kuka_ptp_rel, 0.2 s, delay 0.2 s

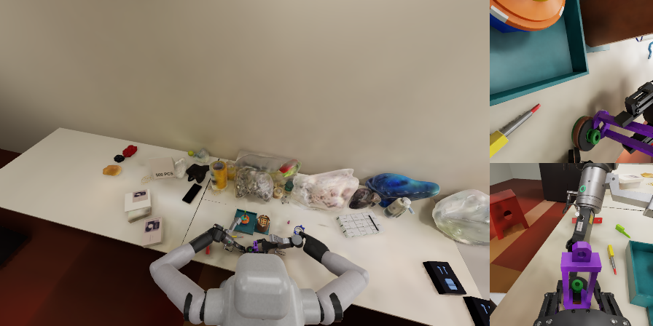R joints 37 54 -78 -90 41 -16 43, 306 -19 65, -5 93 -36, 100 5 -2, 44. L joints -42 48 74 -96 -112 56 11, 296 51 12, -19 -62 -77, -31 -70 64, 0. Camera -42 72 1269, 65 -1 -76, 0 -100 2

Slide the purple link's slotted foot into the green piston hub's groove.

R: PTP_REL {A1 0.00, A2 -0.17, A3 -0.04, A4 -0.11, A5 -0.10, A6 0.20, A7 -0.23}
R: GRIP(32.9)
